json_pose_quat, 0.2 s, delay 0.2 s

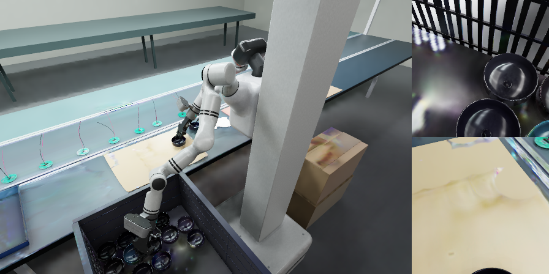R 264 281 36, 19 54 -82, 94 -34 0, 3. L -157 698 -98, -21 45 -87, 90 43 0, 4. Camera -635 742 790, 64 -47 -60, -59 -81 0
{"right": {"position": [0.264, 0.281, 0.036], "rotation": [0.175, -0.781, -0.547, -0.246], "gripper": 0.003}, "left": {"position": [-0.157, 0.698, -0.098], "rotation": [0.219, -0.518, -0.816, -0.137], "gripper": 0.004}}

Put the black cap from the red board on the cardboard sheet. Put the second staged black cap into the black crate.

{"right": {"rotation": [0.175, -0.780, -0.548, -0.246], "gripper": 0.000}, "left": {"position": [-0.155, 0.699, -0.106], "rotation": [0.218, -0.520, -0.815, -0.137], "gripper": 0.000}}
